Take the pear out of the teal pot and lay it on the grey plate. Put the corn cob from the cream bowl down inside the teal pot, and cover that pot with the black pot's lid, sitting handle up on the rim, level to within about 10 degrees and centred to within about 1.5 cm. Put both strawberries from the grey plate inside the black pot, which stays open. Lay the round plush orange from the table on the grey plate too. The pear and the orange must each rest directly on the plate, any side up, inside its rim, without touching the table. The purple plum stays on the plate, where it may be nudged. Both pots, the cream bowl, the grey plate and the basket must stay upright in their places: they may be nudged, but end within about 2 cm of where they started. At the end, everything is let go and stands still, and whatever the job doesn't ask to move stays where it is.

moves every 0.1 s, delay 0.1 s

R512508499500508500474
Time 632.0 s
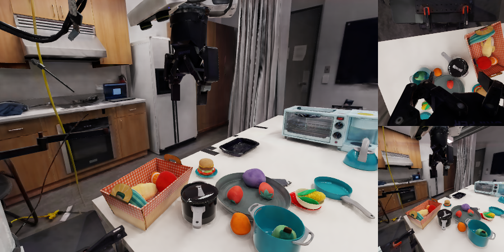C515 R498516350495600497439499579089e408426280

R524517497500516499474
R536524496500523499477
R543529495500527499488
R545531495500529500500
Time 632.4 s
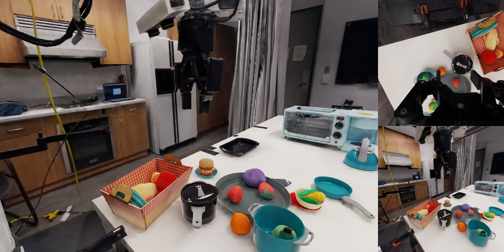C515 R503520349496600498450500587064e411425283

R546530496499529500500
R547527497500529499500
R548526499500529499500
R548525499500529499500
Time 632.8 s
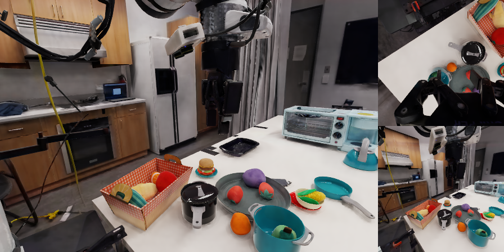C515 R515529347496600499476500597063e420423290

R548526499500529499500
R548527499500529499500
R547529499500529500500
R546531498500530500500
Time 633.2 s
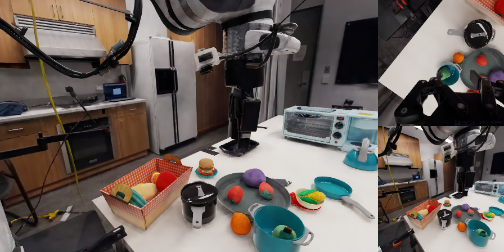C515 R527537346497600499504501600063e431423296

R545532499500530500500
R544534499500530499500
R542535500500529499500
R539538500500529499500
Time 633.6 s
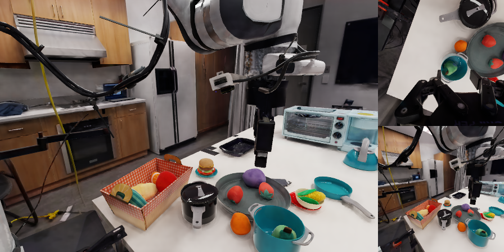C515 R538547345498600499533501594063e443425302

R537540500501529499500
R528529500501521499500
R523528501501520499500
R520525502501519499500
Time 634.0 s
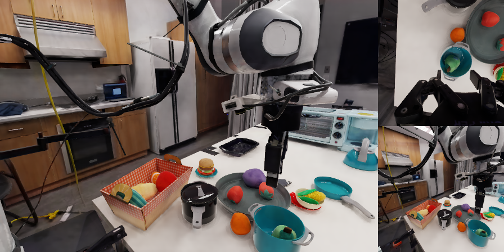C515 R546558344499600499555501584063e454428306

R518524502501519499500
R514517502501514500500
R512516502501513500500
R511514503502512499500
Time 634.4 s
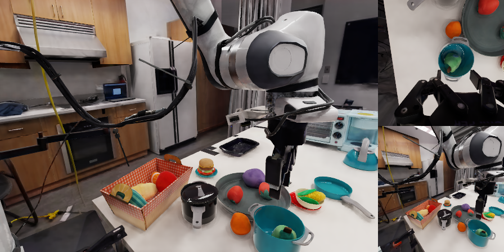C515 R549565343499600499567502575063e459431309

R509513503502511499500
R508512503501510499500
R507511502501509499500
R507510503501508499500
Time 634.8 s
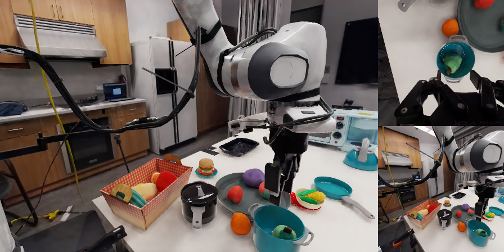C515 R550569343499600499573501568063e462433310

R507509503501508499500
R507509503501508499500
R506507503501506499500
R506504504501505500500
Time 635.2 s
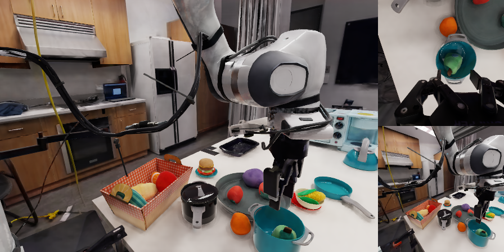C515 R550572343500600499577501564063e464434311

R506502504501504500500
R506500504501503500500
R505499503
R504499503
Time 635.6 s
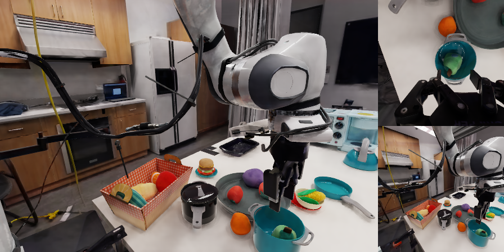C515 R551572343500600499578501563063e464434311

R503500503
R502500502
hold
hold
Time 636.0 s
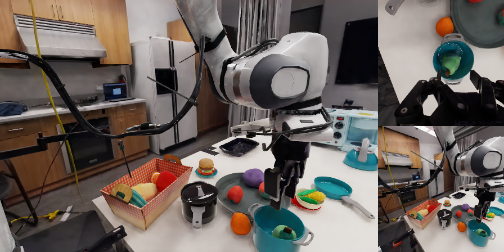C515 R552572344500600500579500561063e465434312

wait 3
R503511497
R507523495
R508537495
R508544497
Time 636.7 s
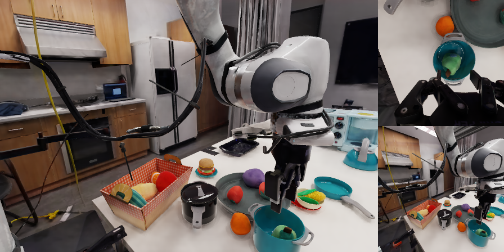C515 R552575344499600500580501560063e467436313

R507543498
R506538499
R506529500501498498500
R506522501502497498500
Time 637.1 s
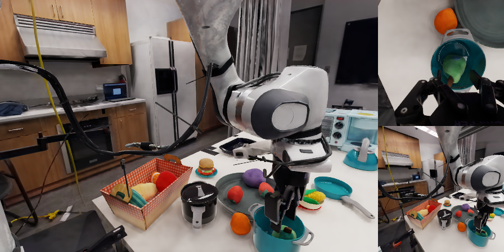C515 R553587343498600499580502560063e473441316

R505517501502497498500
R504513502502497499500
R503511502502498499500
R503510502502498499500
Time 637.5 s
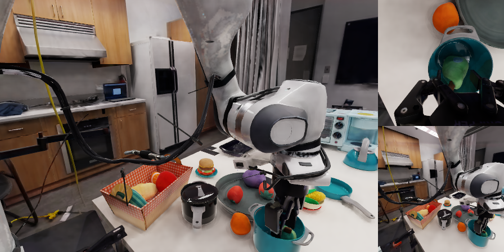C515 R553593342499600499580502560063e476444317

R503510502502498498500
R503511502502497498500
R502508502502497499500
R502506503502497499500
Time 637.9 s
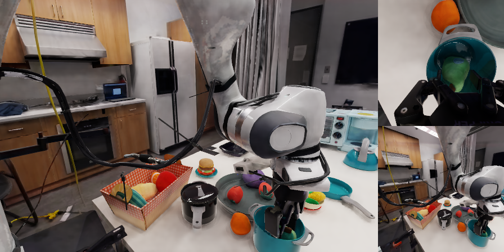C515 R553595342499600499580502560063e478446318

R502503503502498499500
R502501503502498499500
R502500503502498499500
R502500502502498499500
R501500502
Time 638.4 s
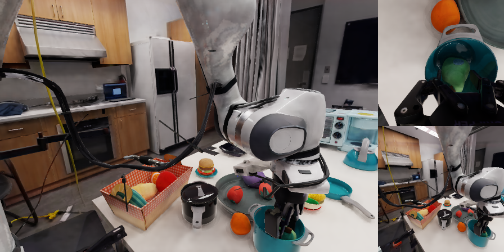C515 R553596343499600499580501560063e478446318

R501501500
hold
hold
hold
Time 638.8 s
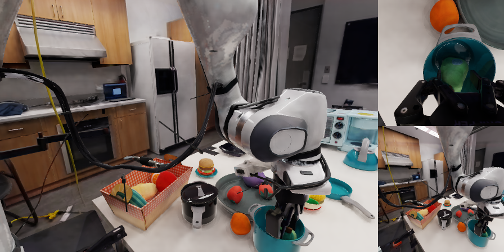C515 R554596343500600500579500561063e479446318

hold
hold
R499500500500500500460
R499500500500500500460
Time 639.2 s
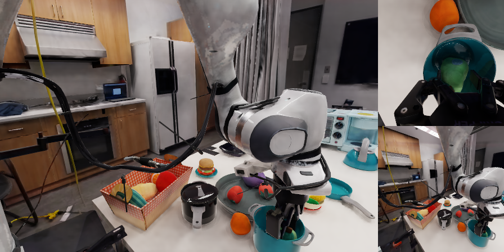C515 R554596343500600500579500561062e479446318

R499499500500500500460
R499499500500500500460
R499499499500500500460
R499499499500500500460
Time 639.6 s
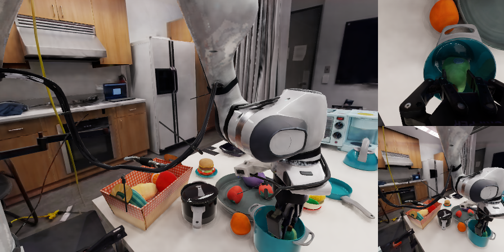C515 R554596343500600500579500561044e479446318

R499499499500500500460
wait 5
R498492500
R498484501
R496474502
R495465503
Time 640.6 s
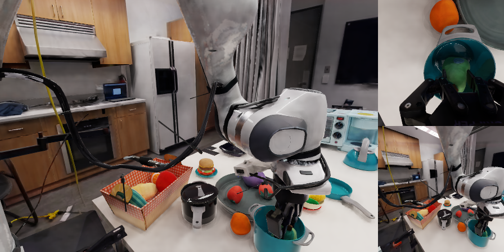C515 R554595343500600501579499561044e478446317

R492457503
R489451503
R488445503
R486441502
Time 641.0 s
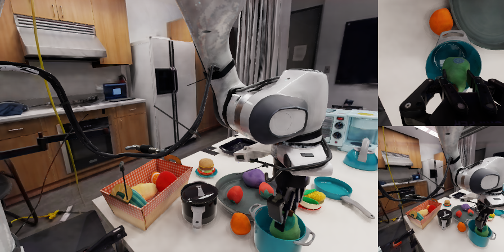C515 R554585345501600502579498562044e473441315

R489444513497501501490
R491449524497501501490
R493467535496501501490
R497482541496501501490
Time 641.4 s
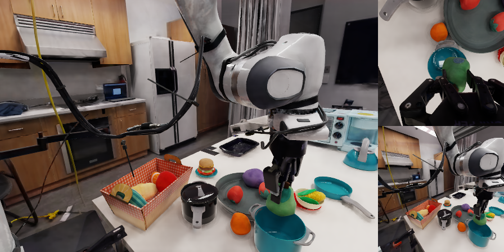C515 R552570350501600504578497562043e465435313

R501495544496501501490
R505506544495501502490
R508514543495502502490
R510520543495502502490
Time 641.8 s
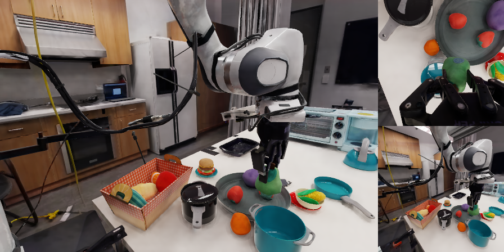C515 R550567364501600504578496563043e463435316

R510518531495502501490
R510526525495502501490
R510533520495502501490
R511538519496501500490
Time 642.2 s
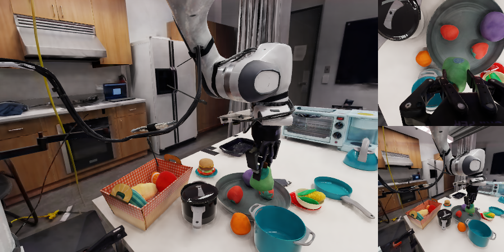C515 R550573374500600504578498562043e467440322

R511533516496501499490
R511532512497501499490
R511529508497501498490
R511526506497502498490
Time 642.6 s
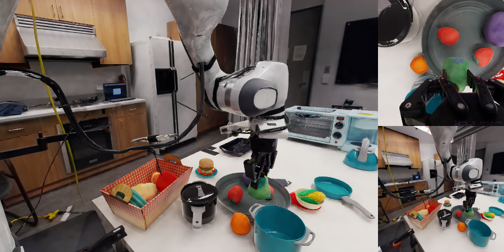C515 R550583377499600502578500562043e472445326

R510523505497502498490
R509519505497501498490
R509516505498501498490
R509514505
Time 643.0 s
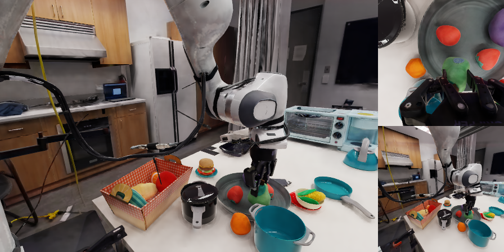C515 R551589377499600502578500562043e475448328

R508513504
R508513504
R508513505
R508510505
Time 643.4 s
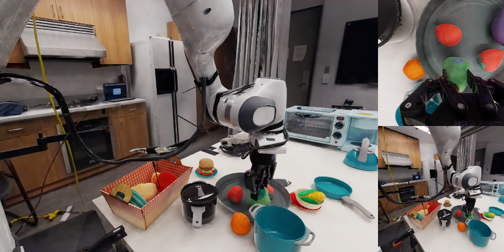C515 R551592377499600502578499562043e476450329

R508507505
R507505505
R507503505
R506503504
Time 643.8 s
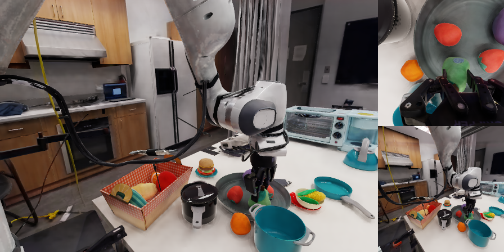C515 R552593378499600502579499562043e477451330

R504503503
R502502501
hold
R500500498
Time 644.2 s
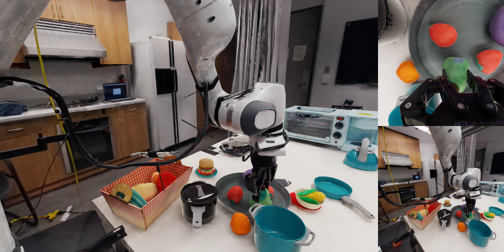C515 R553594379501600501579499561043e478452331

R499499497
R499499497
R499499497
R499499497
R499499498
R498499498
R498499499
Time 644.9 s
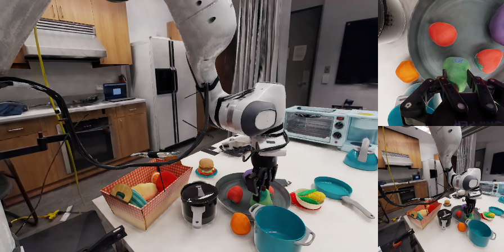C515 R553594379501600501579499561043e478453331

R498499499499500501528
R498498499499500501528
R498498499499500501528
R499498500500500500520
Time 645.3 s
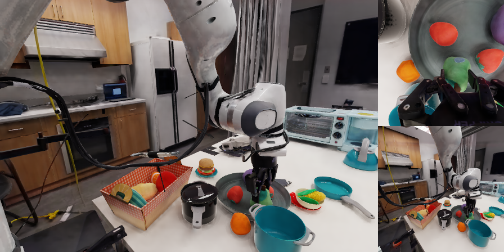C515 R553595379500600500579500561055e478452331

R500498501500500500510
R500498501
R500498500
R500498500
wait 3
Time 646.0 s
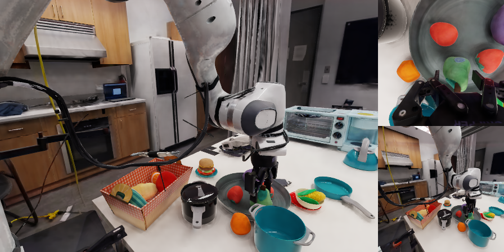C515 R553594379500600500579500561070e478452331

hold
hold
hold
R499484500500500500486
R499468500500500500486
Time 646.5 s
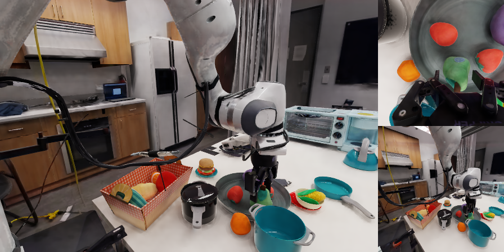C515 R553594379500600500579500561069e477452331

R501449500500499500488
R502435499500498500500
R515444500500494500500
R528460500500490500500
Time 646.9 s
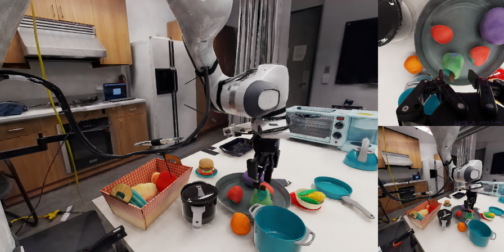C515 R554581379500600500579500562056e474447328

R537477501501487500500
R546495501501486500500
R552506503500485501500
R555514505500485501500
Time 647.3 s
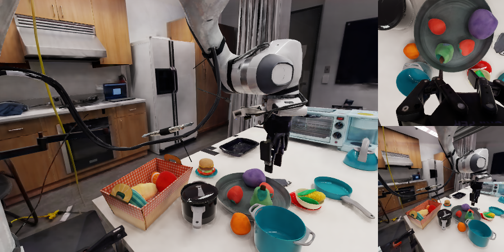C515 R562569379501600500572500569056e473445326

R557518508500484501500
R558520510501484501500
R555519511501485501500
R544517511502488501500
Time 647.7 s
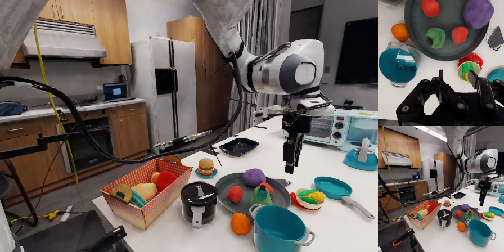C515 R576570379500600498563501578056e480453328

R539516511502490501500
R534514510502491501500
R531513509502491501500
R528513508502492500500
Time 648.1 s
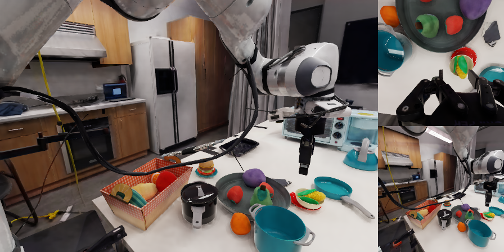C515 R585572380500600498556502583056e487461329

R525513507502493500500
R522512507503493501500
R520512507503494501500
R519511506503494501500
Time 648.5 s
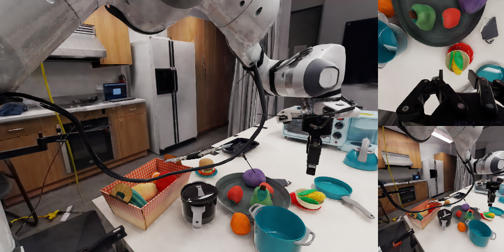C515 R591573381500600498552502585056e490467330

R518511505502494501500
R517511505502495501500
R514511505503495500500
R511511505503496500500
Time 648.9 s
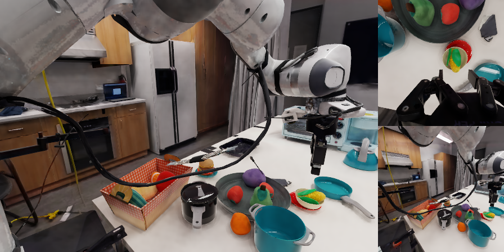C515 R594573381500600498550502587056e492470330

R508511504503497500500
R507510504503497501500
R506510504503497501500
R506510504503497501500
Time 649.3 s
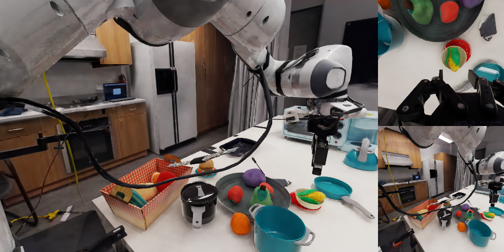C515 R595573381500600498549501587056e492472330

R506509503
R504507502
R503503502
R501500502
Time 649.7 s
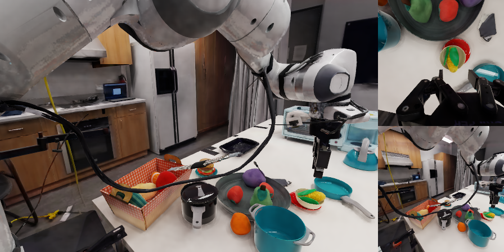C515 R596576382499600500547500588056e494474329

R499498502
R498498501
R498498500
R498499499
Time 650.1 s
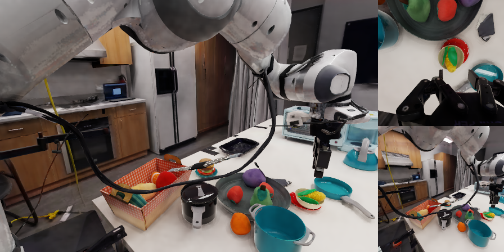C515 R597576382500600501547499588056e494475329

R498499499
R498499499
R498499499
R498499499
R498499499
R499511499
R500522499
R501535499
R502542499
R505542501
R508537502501500497500
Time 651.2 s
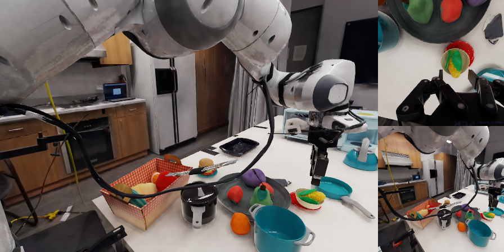C515 R595583381497600499547502588056e495478330

R509530503501500497500
R510523503501500496500
R511519504501500496500
R510516504501500496500
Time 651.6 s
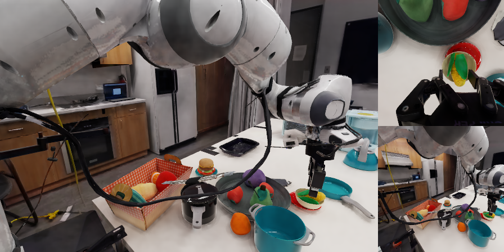C515 R594592381497600499547502588056e496482330

R510515504501500496500
R510515503501500497500
R510515503501500497500
R510514503501500497500
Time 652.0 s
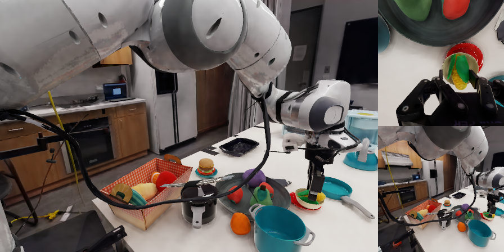C515 R594595381497600499547502588056e497484330

R510511503501500496500
R511509504501500496500
R510506503501500496500
R510505503501500497500
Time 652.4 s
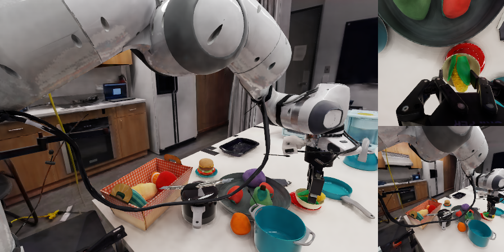C515 R594597381497600499547502588056e497485331

R510505503501500497500
R510505503501500497500
R508506503501500497500
R505505502
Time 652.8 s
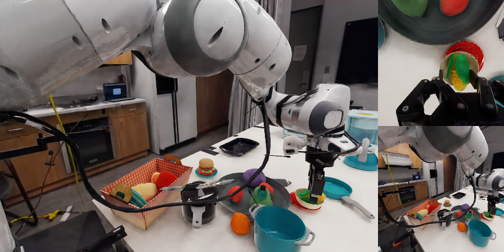C515 R595597381499600500547501588056e497486331

R503503502
hold
hold
hold
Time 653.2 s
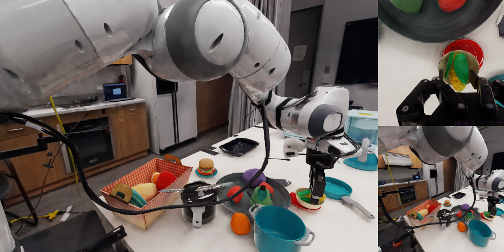C515 R597598382500600500547500588056e497487331

hold
R498499500
R498500500
R498500500
R498500499
R498500499
